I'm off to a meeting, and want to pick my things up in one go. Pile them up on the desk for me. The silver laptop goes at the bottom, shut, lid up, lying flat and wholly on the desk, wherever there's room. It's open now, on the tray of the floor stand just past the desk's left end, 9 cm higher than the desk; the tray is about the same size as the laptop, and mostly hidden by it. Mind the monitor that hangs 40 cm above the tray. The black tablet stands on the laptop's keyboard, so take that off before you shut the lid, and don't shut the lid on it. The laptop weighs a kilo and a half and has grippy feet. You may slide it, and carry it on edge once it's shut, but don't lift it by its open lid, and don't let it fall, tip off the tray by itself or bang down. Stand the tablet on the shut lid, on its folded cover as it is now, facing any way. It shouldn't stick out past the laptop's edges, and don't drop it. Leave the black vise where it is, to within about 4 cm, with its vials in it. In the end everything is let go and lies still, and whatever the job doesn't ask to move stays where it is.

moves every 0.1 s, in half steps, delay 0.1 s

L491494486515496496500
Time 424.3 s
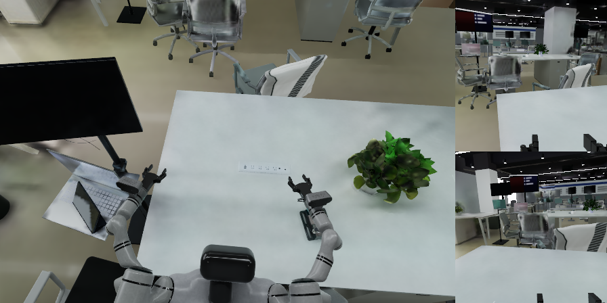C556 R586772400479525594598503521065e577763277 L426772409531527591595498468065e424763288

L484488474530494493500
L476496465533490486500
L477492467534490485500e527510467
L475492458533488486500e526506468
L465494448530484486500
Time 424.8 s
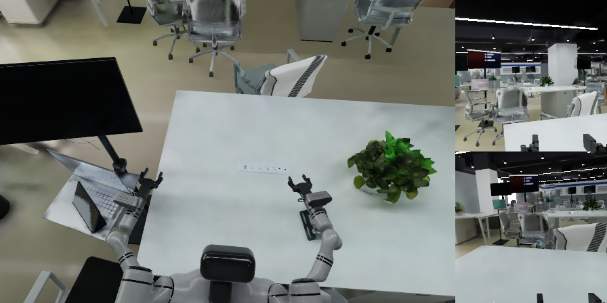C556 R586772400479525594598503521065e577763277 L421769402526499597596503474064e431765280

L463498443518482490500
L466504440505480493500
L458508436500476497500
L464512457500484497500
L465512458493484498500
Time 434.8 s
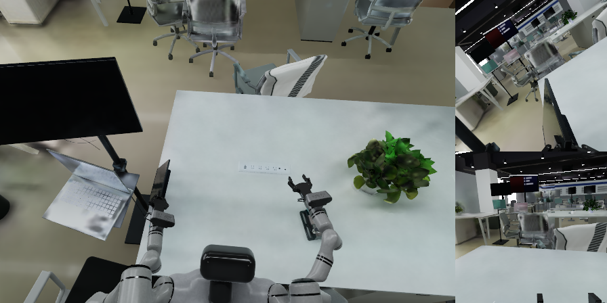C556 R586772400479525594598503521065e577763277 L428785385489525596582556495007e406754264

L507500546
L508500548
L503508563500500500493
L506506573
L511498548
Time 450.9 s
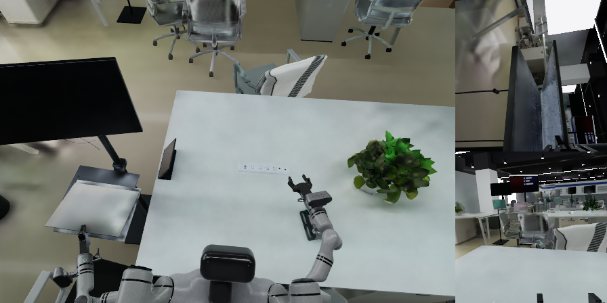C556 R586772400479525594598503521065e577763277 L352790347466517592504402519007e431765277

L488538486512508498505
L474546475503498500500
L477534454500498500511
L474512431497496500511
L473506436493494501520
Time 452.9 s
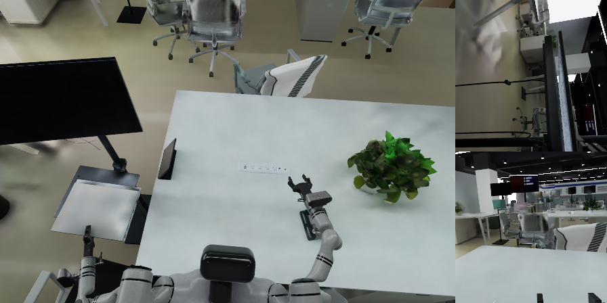C556 R586772400479525594598503521065e577763277 L351804348471519594504402521034e421763276

L502418512501500504486e534510522
L503420513500500503490e522506523
L501452510500500503474
L497482503503500503478
L494494499503498500482
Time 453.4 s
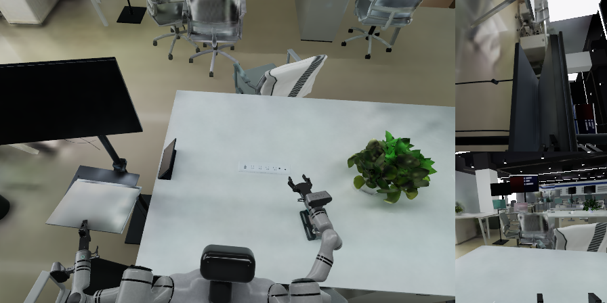C556 R586772400479525594598503521065e577763277 L353790350472521594504403523019e427765279

L492488499503498503482
L492486499503498503482
L492488499
L492488499
L492488499
L493490498
L494490499
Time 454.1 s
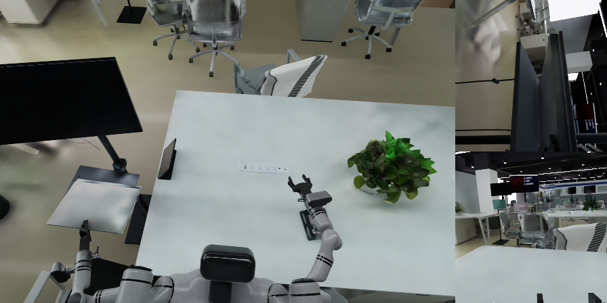C556 R586772400479525594598503521065e577763277 L353790350472520594504403522019e427765279

L494492499
L496496498
hold
hold
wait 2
L499478506487500500490
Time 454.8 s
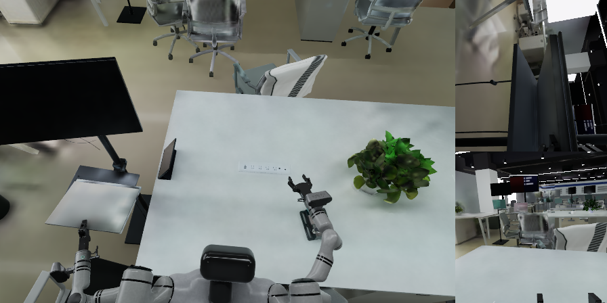C556 R586772400479525594598503521065e577763277 L352789350471519594505402522019e427765279

L502456512476500502490
L507452520470502507490
L509458524470502507490
L508458525470502507490
L506458523468502506490
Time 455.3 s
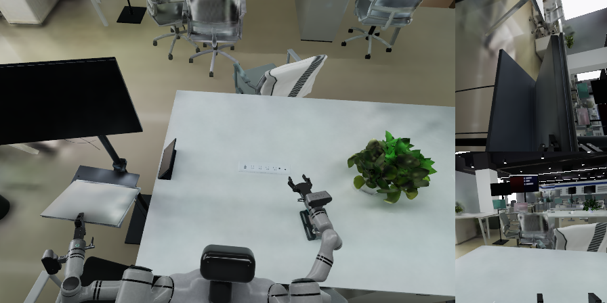C556 R586772400479525594598503521065e577763277 L352776354470537588506409541020e426764282

L502458524468500506490
L499458524468500508490
L496458524469500510490
L494458524469498510490
L491456523469496510490
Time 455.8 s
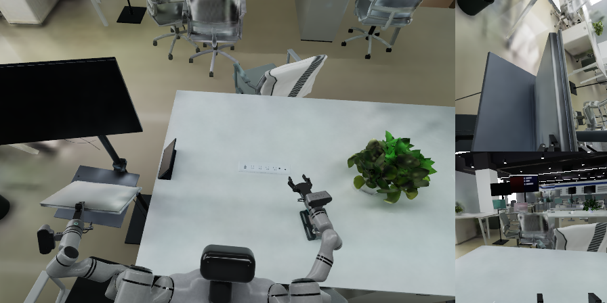C556 R586772400479525594598503521065e577763277 L356765361470558576509423563019e413757291

L489454525469496510490
L486456524471496509490
L484454524472496510490
L481454521471496511490
L483452520472496513490
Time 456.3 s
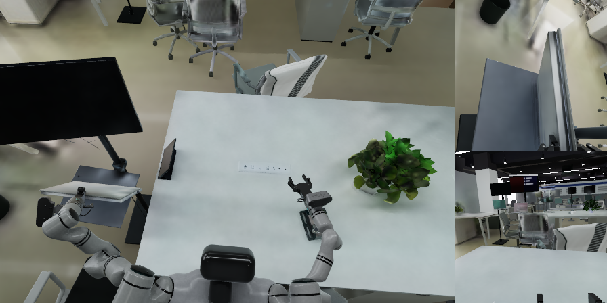C556 R586772400479525594598503521065e577763277 L358757369469576558513443581019e400741305

L483446511473494512490e472414541
L484440503474494509490e477408538
L483436498474494509490
L484428503476494512490
L483448501488494510490
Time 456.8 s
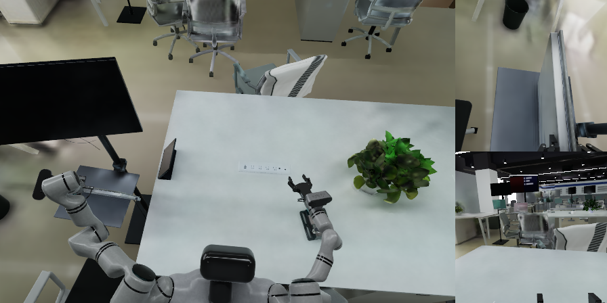C556 R586772400479525594598503521065e577763277 L360746371467588535515468593019e396720316

L479472499499492508490
L478490495501492507490
L478490495501494507490
L479490497501494507490
L479492497502494506490
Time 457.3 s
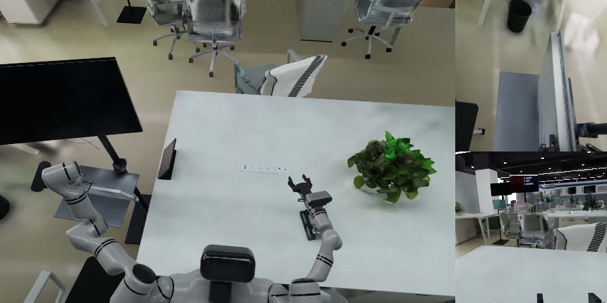C556 R586772400479525594598503521065e577763277 L360742371466588532515471595019e396714319

L483492498501496504490
L492496499
L495498497
hold
hold
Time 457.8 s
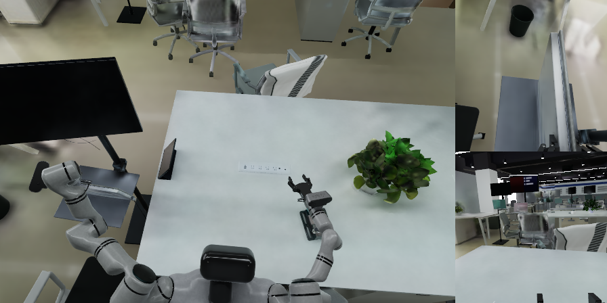C556 R586772400479525594598503521065e577763277 L357742371463587532514471595019e396714319

hold
L530498501500504500490
L559498503500508500490
L578506506499512498490
L554508502499508498490
L543504495496510501490
L554502496497506500490e479476481
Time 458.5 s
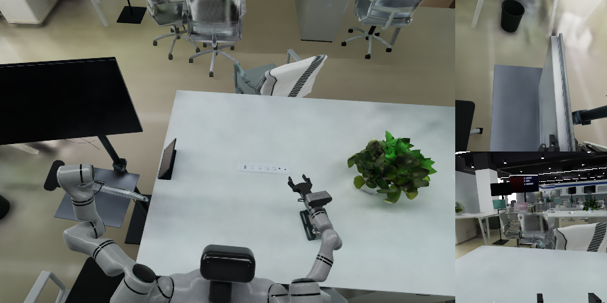C556 R586772400479525594598503521065e577763277 L371741372465587534520471594019e394713317

L568502501499514498490
L543500498499508498490
L541502497497506500490
L558500498498508501490e497476500
L572500502499512498490
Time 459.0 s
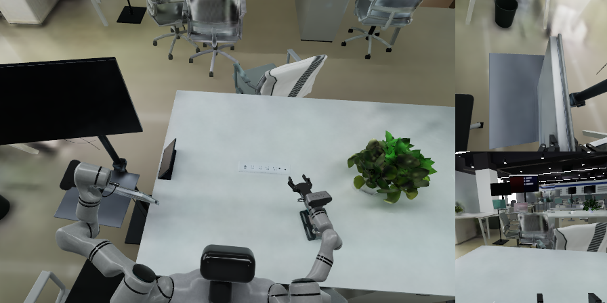C556 R586772400479525594598503521065e577763277 L386742372468588536527472592019e392709315

L544498503500506500490
L544498500500506500490
L558502498497508500490e510476512
L572500502499510498490
L547496503500506500490
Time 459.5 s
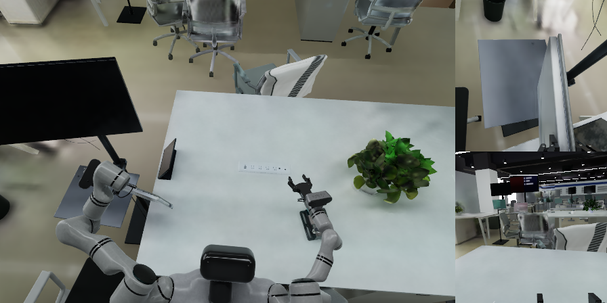C556 R586772400479525594598503521065e577763277 L401742373471588538535473590019e394704318

L545498501499506498490
L558504498496506498490e517476517
L574502501499510498490e524472522
L547496503500508500490
L542496504500506500490
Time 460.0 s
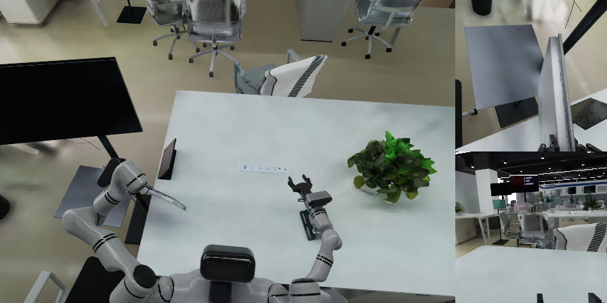C556 R586772400479525594598503521065e577763277 L417742373475588540542473587019e399699323

L557500500497506500490
L574500501499510498490e534470522
L551500502499506498490e515464506
L541496502498506501490
L551496505501504502490
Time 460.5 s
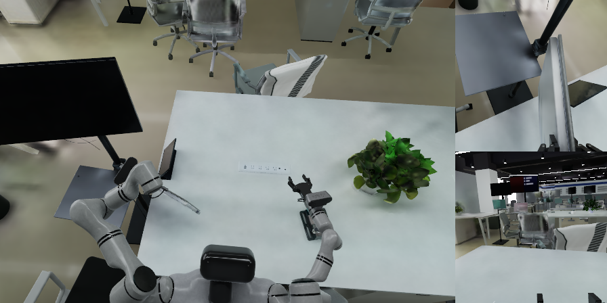C556 R586772400479525594598503521065e577763277 L431742374478589541548474583019e405694328

L571502504500510500490
L548500504499506498490e522474508
L542506507499504498490e518470503
L549508512503506500490
L567512515503510497490
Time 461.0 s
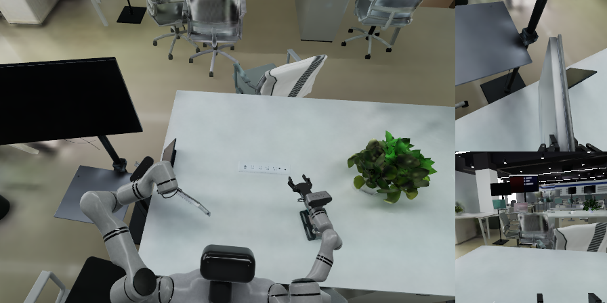C556 R586772400479525594598503521065e577763277 L445743375481589542554474580019e413690331

L546508508500506497490
L536514512502504499490e519488505
L542526520503504500490e525492508
L559526521505508496490
L538514515503504497490
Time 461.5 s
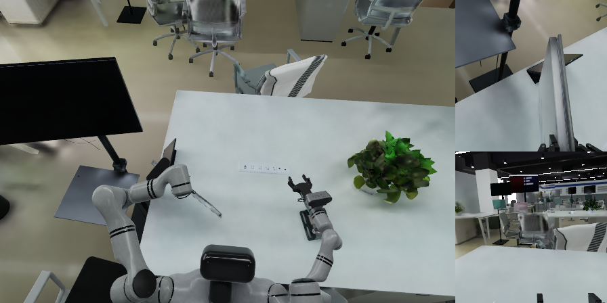C556 R586772400479525594598503521065e577763277 L459749378487589544560472574019e420689335

L531518516502504499490
L539528522504506499490
L557534525505508496490
L537520516
L531520518504504499490
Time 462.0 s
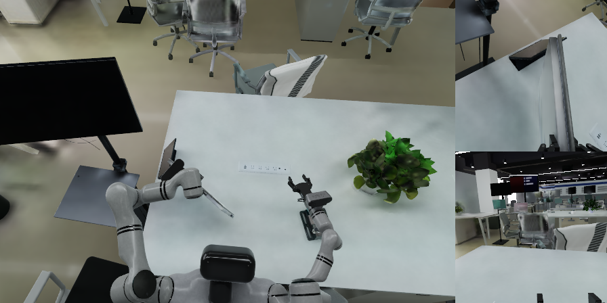C556 R586772400479525594598503521065e577763277 L472755381493588547565468569019e427694337

L539528525506504498490
L557532528506508495490
L537518516503504497490
L531518518504504499490
L540528526504506499490
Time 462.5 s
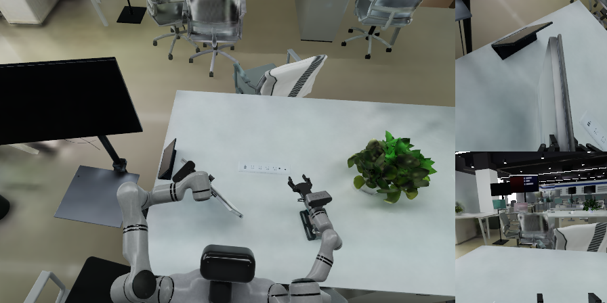C556 R586772400479525594598503521065e577763277 L482762385498587550569465564019e432699339

L557534528505508496490
L538518515503504497490
L533522514505504496490
L538534523509506495490
L539534519508506494490
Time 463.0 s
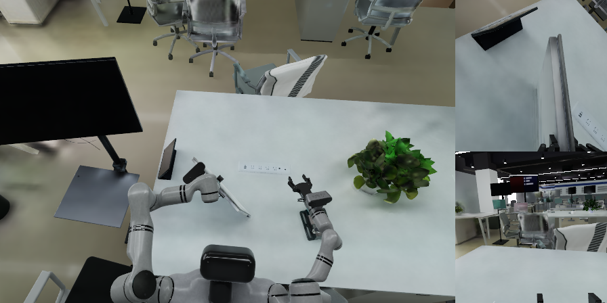C556 R586772400479525594598503521065e577763277 L493770389504585553572461557019e436704340

L498530494511502485490
L458530478516498479490
L453520490509496490490
L453518497512494490490e440548475
L450524490520494481490e419566458
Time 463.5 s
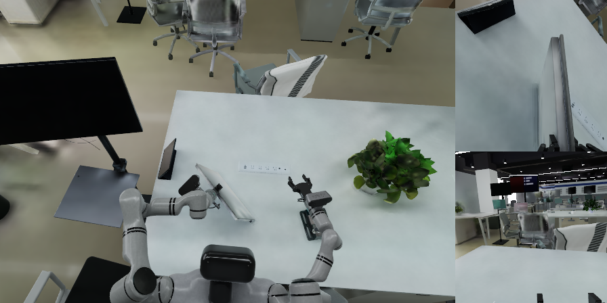C556 R586772400479525594598503521065e577763277 L493777385518579559568447550019e426714336

L458524490511494488490
L460524489511496488490
L453532482517496480490
L443542475518496477490
L444542476518496477490
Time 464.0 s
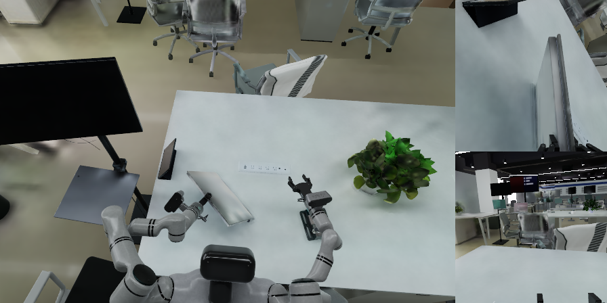C556 R586772400479525594598503521065e577763277 L484785379530566569557430542019e408727323

L448544478516494482490
L451548478514494486490
L453554482508496491514
L453558482503496497500
L459566485501494502506e500534425
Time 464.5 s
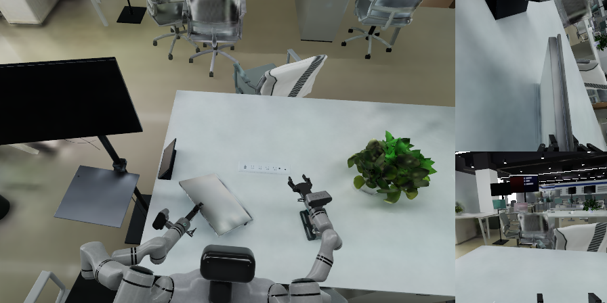C556 R586772400479525594598503521065e577763277 L474796372539553575546418534025e394739297

L466568487e511538429
L478546492
L483544496500496500505
L486548499502498499506
L487548497
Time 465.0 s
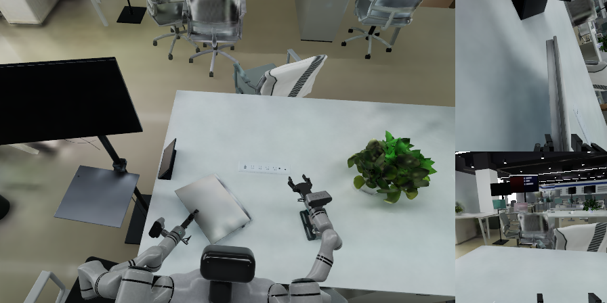C556 R586772400479525594598503521065e577763277 L468811369538553576546418535033e395745284

L492526499
L494520502501496502508
L494524502500496500508
L494524502
L494520502
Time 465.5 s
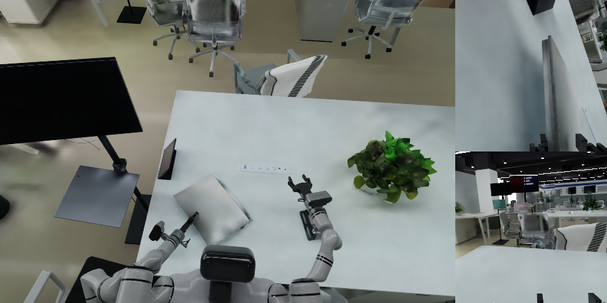C556 R586772400479525594598503521065e577763277 L467818368538553576546418534044e398749278

L494518502
L496516501
L497516503
L495516504
L497512503
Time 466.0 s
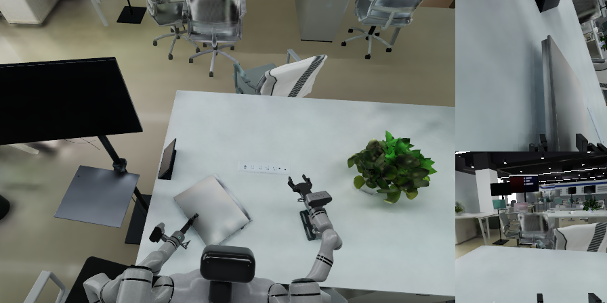C556 R586772400479525594598503521065e577763277 L467823368538553576546418534045e401752275

L497506503
L497502503
L497502503
L497502503
L497502503
L497502503
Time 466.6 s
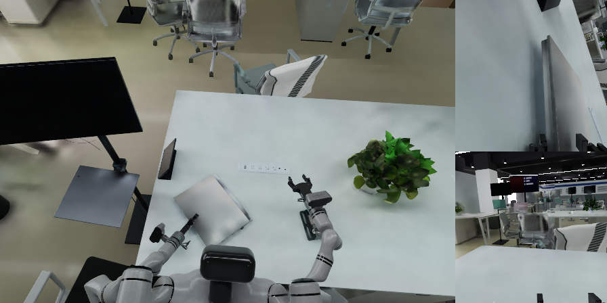C556 R586772400479525594598503521065e577763277 L467823368538553576546418534045e402752274

L497502503
hold
hold
hold
hold
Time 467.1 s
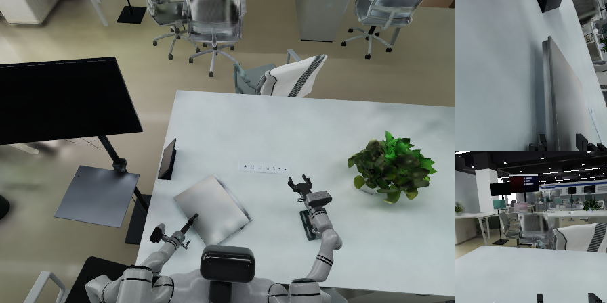C556 R586772400479525594598503521065e577763277 L467823368537553576546418535045e402752276

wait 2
L496504498495498509500
L493504495487500519500
L489504493484500518500
L488504495487500516500
L484502493490500513505
L481502490493500511505
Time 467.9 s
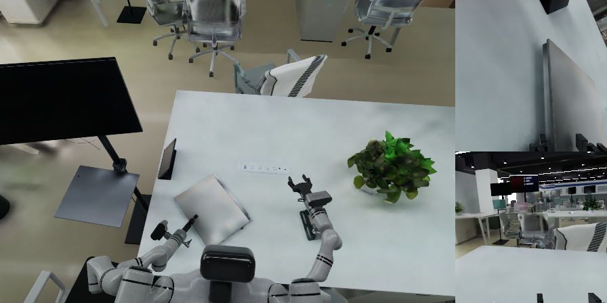C556 R586772400479525594598503521065e577763277 L465824367529564571555428543045e398747289

L468480480495500509500
L456460472495500507500
L447460492503504519500
L443468513507508530500
L459476529510512534500
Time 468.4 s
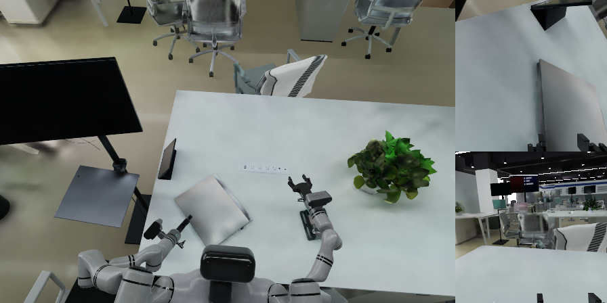C556 R586772400479525594598503521065e577763277 L457816364523568570564436542048e392739293

L467488535511512535500
L472492539510510534500
L475492539510510534500
L477492538511512532500e515508518
L475494536511512532500e515510511
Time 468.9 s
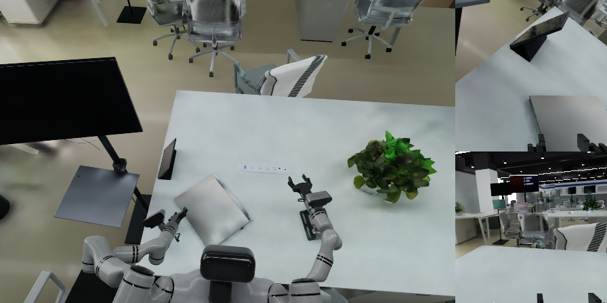C556 R586772400479525594598503521065e577763277 L450812374510566575585456528048e395736303

L473494536511508532500
L477492538511510532500
L478490539511512532500
L476490540510512534500
L476490540510510534500e514510507
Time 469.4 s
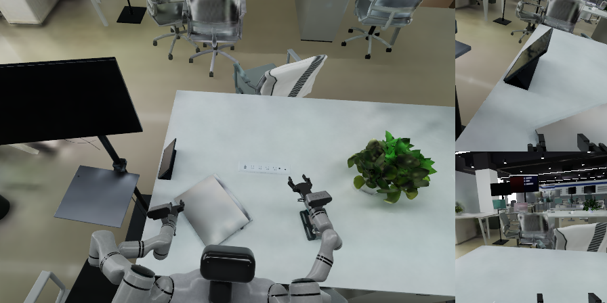C556 R586772400479525594598503521065e577763277 L443810384499559581597481515048e398737308

L477490538511510532500e512516498
L474494535510510531500
L474494535511510532500
L478488539513512534500
L479490538510512534500
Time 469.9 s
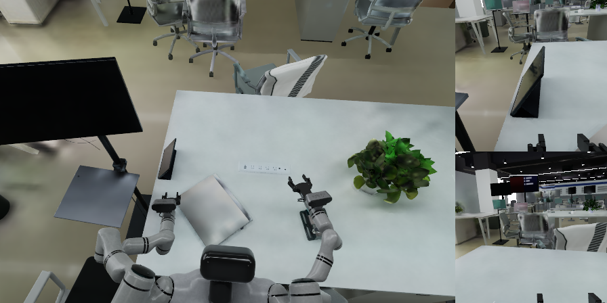C556 R586772400479525594598503521065e577763277 L437807394491549587599510505048e402739310

L476488540511512532500e509516492
L478488539513512534500e507522486
L483502517505504519500
L489500515504506515500
L485496523507508520500
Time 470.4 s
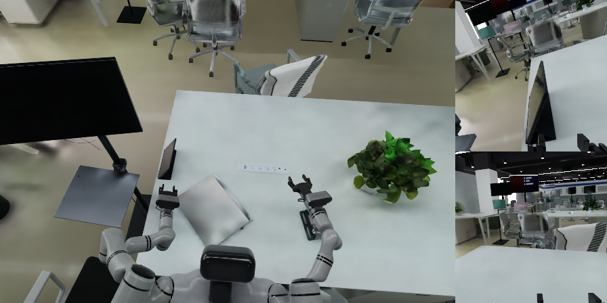C556 R586772400479525594598503521065e577763277 L433805402488539591594534498048e404741310

L484494524507506520500e505510493
L496496514505504512500e503512487
L492502506502504509500
L489500509502504512500
L486498512503504513500
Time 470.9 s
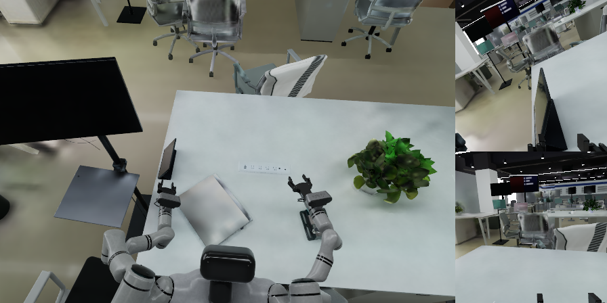C556 R586772400479525594598503521065e577763277 L430804407487533594589546496048e406743310

L490496513505504512500
L493498511505504512500e504510492
L495498512502504512500e502510490
L493502504501502507500
L494502499
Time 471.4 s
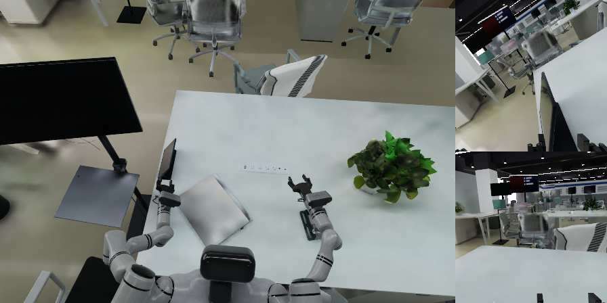C556 R586772400479525594598503521065e577763277 L429803410487529595584555495048e407744310

L496504498
L496504498
L496502498
L497502497
L496502498
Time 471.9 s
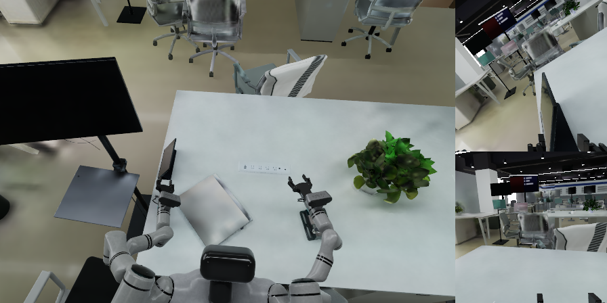C556 R586772400479525594598503521065e577763277 L429803410487528595583555495048e407744309

L496500501
hold
hold
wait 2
L502506530
L503512557
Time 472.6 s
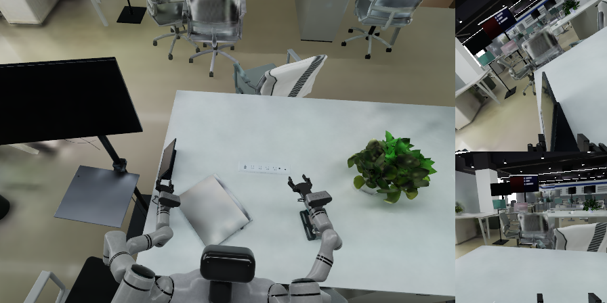C556 R586772400479525594598503521065e577763277 L428803411487529595583556495048e407744310

L511510564500498497500
L514508545
L514504535499500498487
L510504534500500500487
L510500531502500499492
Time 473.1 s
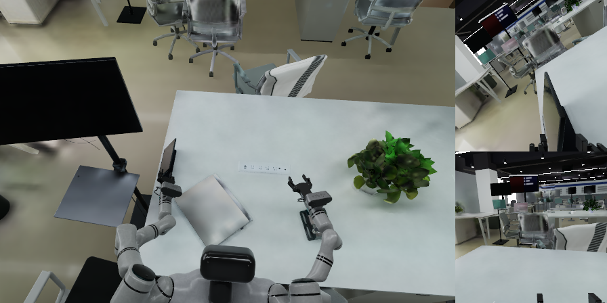C556 R586772400479525594598503521065e577763277 L427806424485529595583556496041e415745316

L512500524
L511500519
L508500516
L510500515
L508500516
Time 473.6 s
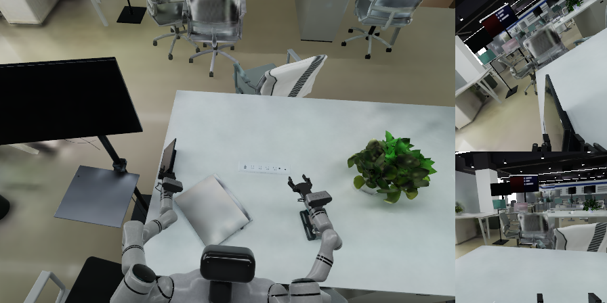C556 R586772400479525594598503521065e577763277 L428806429485529595583556496036e421745319

L510500515
L509500511
L508500506
L507500502
L506500501
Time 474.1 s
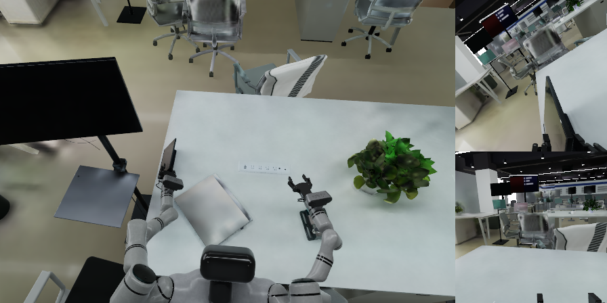C556 R586772400479525594598503521065e577763277 L428806432485529595583556496036e423745320

L506500501
L506500501
hold
hold
hold
L500500500500500500463
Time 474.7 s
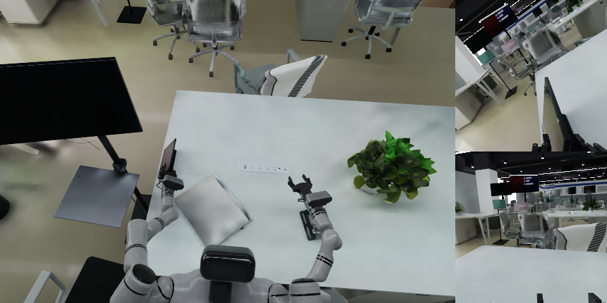C556 R586772400479525594598503521065e577763277 L429806432486529595583555496036e424745320

L500500500500500500463
L500500500500500500477
L502502499499500498493
L502502499499500498493
L499500498500500500493
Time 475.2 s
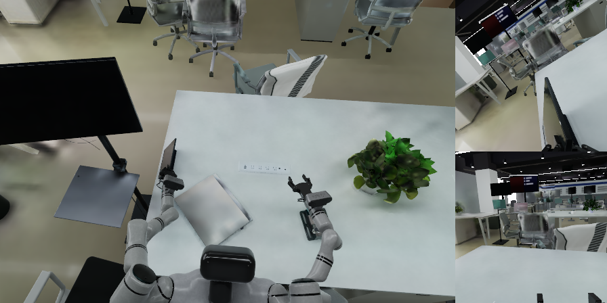C556 R586772400479525594598503521065e577763277 L429806432486528595583555496007e423745320

L504464492
L508426485
L507424474503506500493
L501444460504510502493
L511468457501514502493
